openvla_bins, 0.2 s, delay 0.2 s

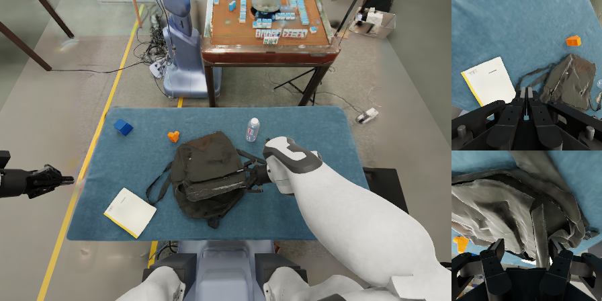R 69 123 780, -71 27 65, 11 96 -27, 60. L -528 100 596, 38 11 92, 66 -72 -19, 1. Camera 890, -1 -39 -92

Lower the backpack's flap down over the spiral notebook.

127 131 129 137 124 116 179 109 124 124 126 127 130 0
